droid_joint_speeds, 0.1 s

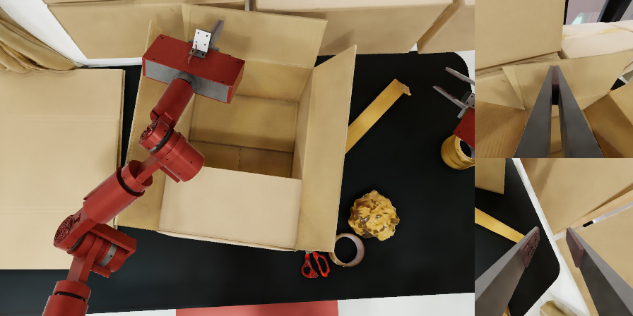R joints 146 -68 -70 -63 43 87 -95, 643 -426 241, 73 43 -53, 68 -41 60, 39. L joints -155 -99 139 -72 -11 67 -37, 711 79 400, 82 -34 -47, -37 -93 3, 0. Camera 285 60 1221, 20 -1 -98, -4 -100 0

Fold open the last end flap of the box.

[0.00, 0.00, 0.00, 0.00, 0.00, 0.00, 0.00, 0.58, -0.02, 0.01, -0.02, 0.04, -0.13, 0.00, 0.16, 1.00]
